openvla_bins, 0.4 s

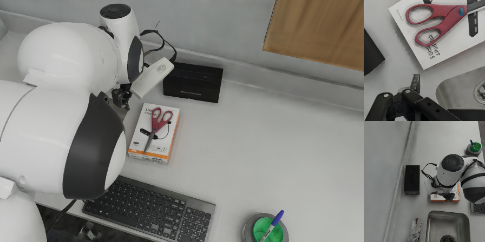R -142 -68 984, 2 52 85, -63 67 -39, 82. Camera 911, 0 -54 -84

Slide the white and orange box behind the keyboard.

127 127 121 128 128 127 251
